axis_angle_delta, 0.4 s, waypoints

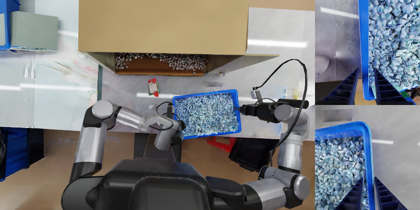R 288 -460 53, 13 32 -94, 12 -94 -30, 26. L 173 -111 56, 5 -26 -96, 17 -95 27, 33. Camera 303 7 936, -3 0 -100, 6 -100 0

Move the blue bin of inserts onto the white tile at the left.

right position: 0.0 -0.1 -0.3; rotation: 0.28 0.95 0.15 0.2; gripper: 2.7
left position: 0.0 -0.1 -0.4; rotation: 0.01 -0.77 -0.63 0.2; gripper: 3.4
